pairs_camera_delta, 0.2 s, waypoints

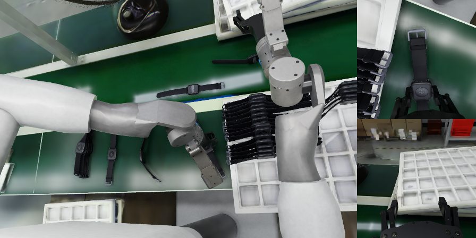R 189 -272 583, -3 -81 58, 94 -23 -26, 72. L 85 86 728, 34 30 89, -86 48 17, 37. Camera 720, -34 -30 -89

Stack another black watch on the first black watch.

L: position x=-1 y=-1 z=+1 rotation rx=+0.1 ry=-0.2 rz=-0.1 grip=-12
